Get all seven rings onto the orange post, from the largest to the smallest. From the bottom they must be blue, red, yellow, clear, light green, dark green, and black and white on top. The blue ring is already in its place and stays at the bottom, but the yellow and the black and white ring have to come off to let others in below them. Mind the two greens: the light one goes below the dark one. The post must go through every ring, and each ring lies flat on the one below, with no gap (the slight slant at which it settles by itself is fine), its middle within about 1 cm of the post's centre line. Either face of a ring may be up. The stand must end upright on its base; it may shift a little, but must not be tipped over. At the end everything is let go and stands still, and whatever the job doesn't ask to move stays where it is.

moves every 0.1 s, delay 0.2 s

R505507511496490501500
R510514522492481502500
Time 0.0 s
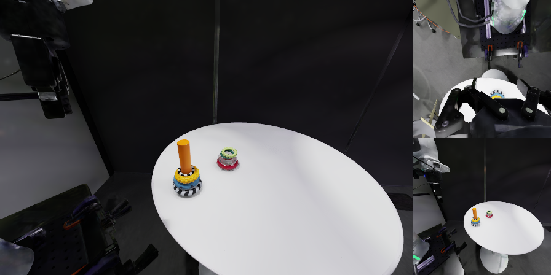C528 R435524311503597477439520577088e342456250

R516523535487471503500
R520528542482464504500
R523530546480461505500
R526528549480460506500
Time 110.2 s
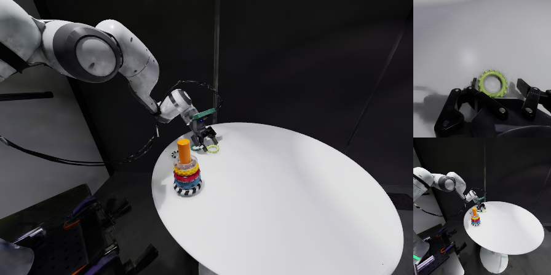C528 R507605409555571456440498420088e426496345

R505501506502497498500
R505501506501497498500
R505501505501497498500
R504501504501498498500
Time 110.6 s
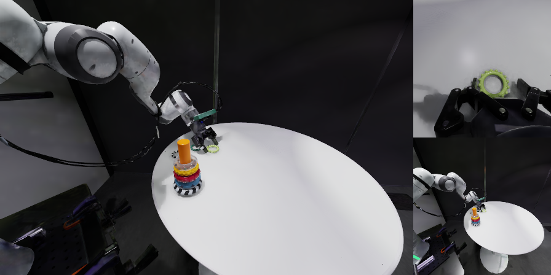C528 R507606409555571457440498420088e426496345

R503501503
R502501501
hold
hold
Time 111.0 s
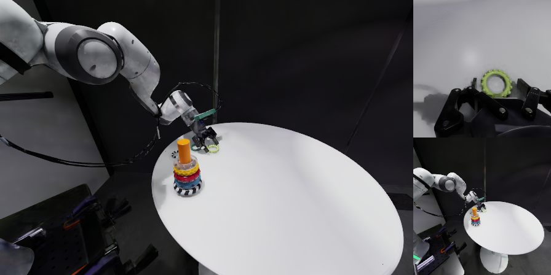C528 R508606410557571458442499419088e426497345

hold
R500500500501501500466
R500500500501500500466
R500500500500500500469
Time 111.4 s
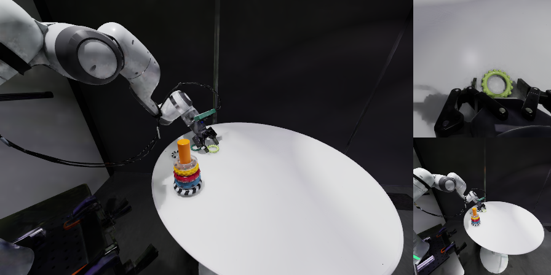C528 R508606410557571459442499419086e426497345

R500500499500500500479
R499500499500500500489
R499500499500500500490
R499500499500500500490
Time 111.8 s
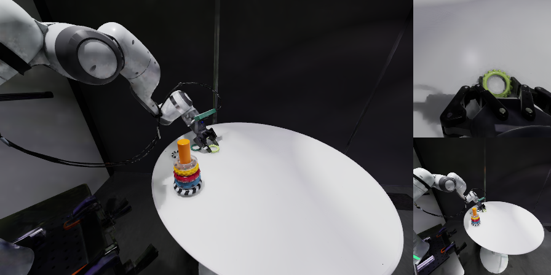C528 R508606410557571459442500419064e426496345

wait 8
R499485499
R499469498
R493446487
R487427473
R478419455
R470417441498500502490
R464421431498500503490
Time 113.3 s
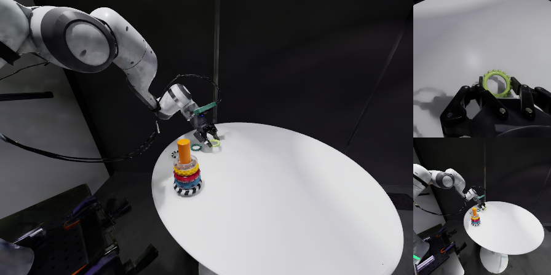C528 R509594409559570460442503419064e425488341

R460424426498500503490
R459427426499500503490
R458429427500500504490
R457435426500500504490
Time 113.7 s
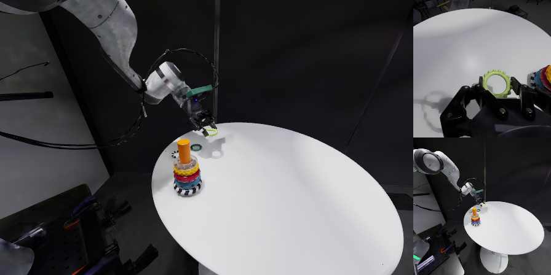C528 R504572394560569459442502419064e418466328

R457441424500499504490
R458461425500499504490
R458480427500499504490
R463498436501499504490
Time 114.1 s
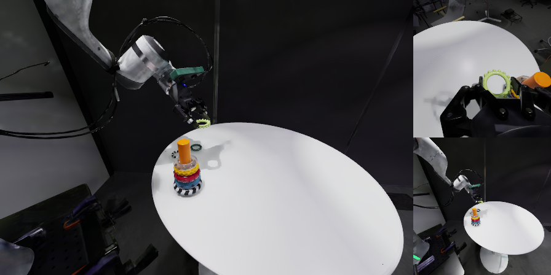C528 R495554374559569458441502420064e406449312

R468509446501499504490
R476510460501499503490
R482507470
R490500483
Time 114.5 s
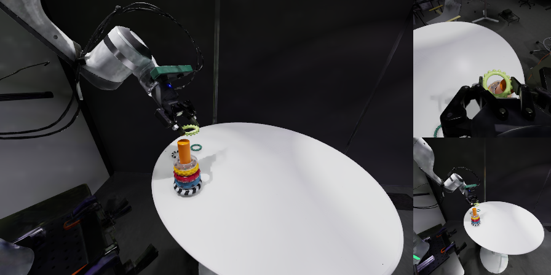C528 R486554356558569458442499419064e396442299

R496495492
R500492497
R502491500
R503491500
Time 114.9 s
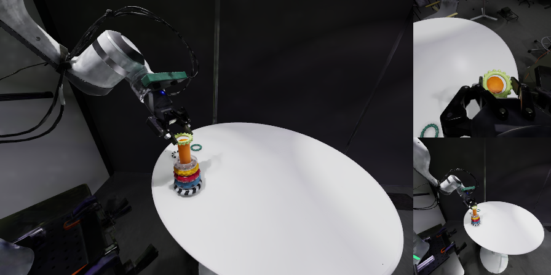C528 R482557350557570457442498419064e393441296

R503491500
R503492500
R501494500
R500497500
